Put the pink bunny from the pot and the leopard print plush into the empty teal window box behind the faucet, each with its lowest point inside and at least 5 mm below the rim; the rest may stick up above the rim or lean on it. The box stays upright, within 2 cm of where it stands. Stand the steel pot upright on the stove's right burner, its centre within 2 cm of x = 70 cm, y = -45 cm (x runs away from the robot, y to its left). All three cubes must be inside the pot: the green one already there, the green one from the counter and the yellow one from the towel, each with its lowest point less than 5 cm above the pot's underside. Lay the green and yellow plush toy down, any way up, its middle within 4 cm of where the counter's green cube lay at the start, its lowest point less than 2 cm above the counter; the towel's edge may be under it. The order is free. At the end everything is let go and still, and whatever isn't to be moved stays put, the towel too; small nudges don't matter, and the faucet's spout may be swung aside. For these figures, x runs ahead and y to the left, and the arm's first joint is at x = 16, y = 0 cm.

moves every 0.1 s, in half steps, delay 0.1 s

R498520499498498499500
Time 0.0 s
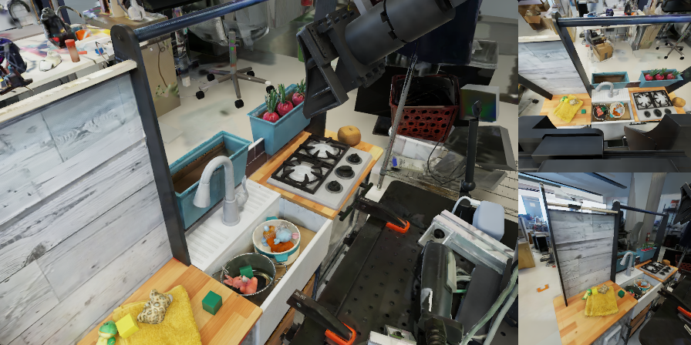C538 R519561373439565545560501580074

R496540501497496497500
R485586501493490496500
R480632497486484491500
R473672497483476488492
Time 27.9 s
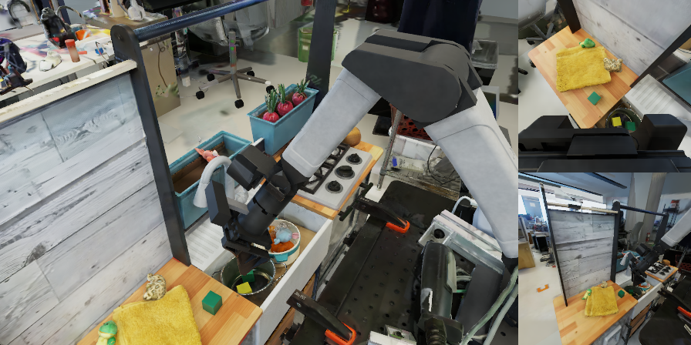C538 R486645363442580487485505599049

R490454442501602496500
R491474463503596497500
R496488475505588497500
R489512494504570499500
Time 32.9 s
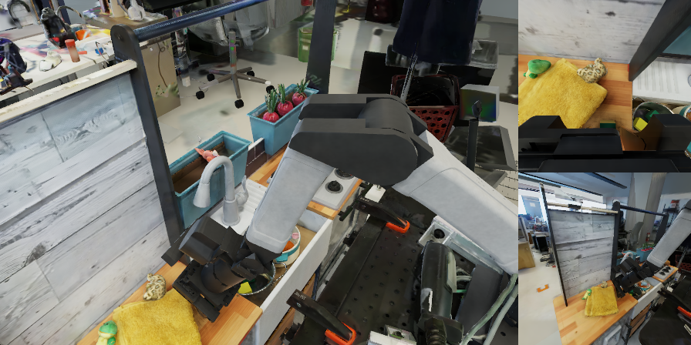C538 R472663355448581528547500588056

hold
hold
R498500499497500501460
R498500499499500502460
R498500499499500502460
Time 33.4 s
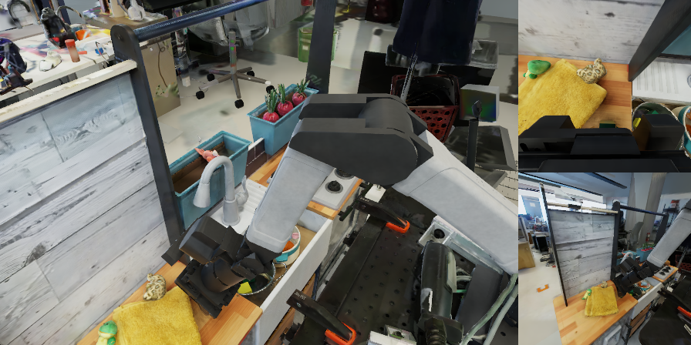C538 R472663355448581527547500589026

R501500498500500500474
R503502499499500497475
R503502499498500499475
R489456502500500506490
R475412506502500511490
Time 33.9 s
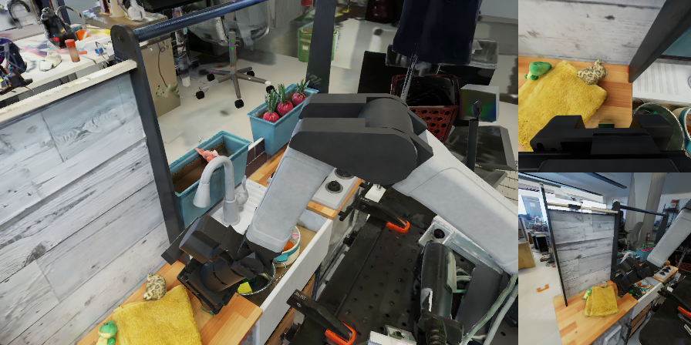C538 R472662355447581527546500589026

R492394504503500510490
R504380501504500508490
R527408509502500501490
R546444520502500494490
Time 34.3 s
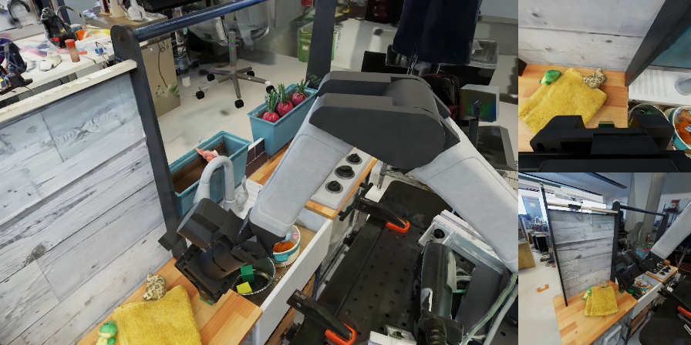C538 R472650355446580527546501589026

R572480556504500487490
R591496588506498481490
R601522602508496475490
R601546600507492473490
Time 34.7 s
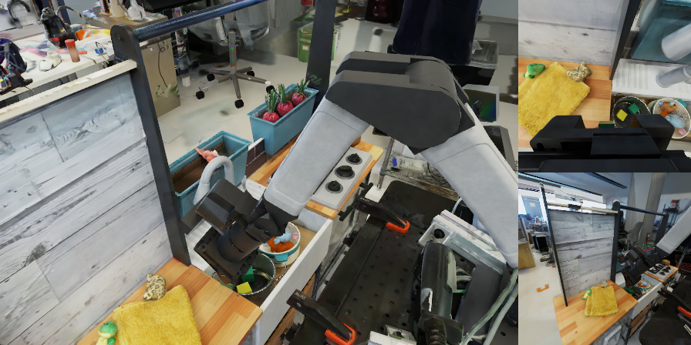C538 R485652368455585529549495587026

R575552583507488479490
R557564568506488481490
R527576545504488489490
R502580532506490496490
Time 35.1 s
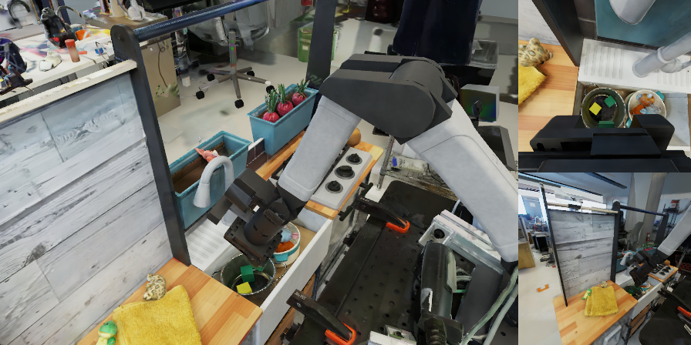C538 R497662381464588531547488588026

R490574516504492499490
R494570504501494498490
R492552504
R487538508
